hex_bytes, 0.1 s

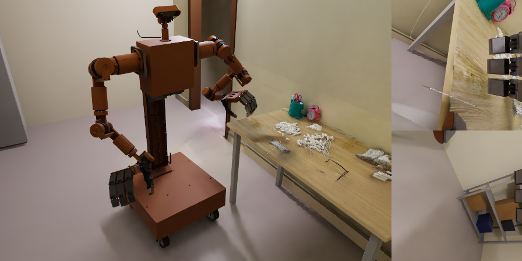R -259 970 1148, 46 80 -39, 71 -6 71, 114, tips -129 -30 147, -226 -162 111, -205 -196 107, -176 -221 95. L 325 947 2007, 22 97 -9, 98 -21 3, 69, tips -134 55 132, -163 133 127, -139 161 124, -111 184 113. Base. Camera 987, 0 47 88, 100 0 0

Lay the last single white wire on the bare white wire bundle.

8008008008008008000008008008008008008008008008008008008008687FD82E800833815C1980080080079E86B8587A986A8697A986F85E800800800
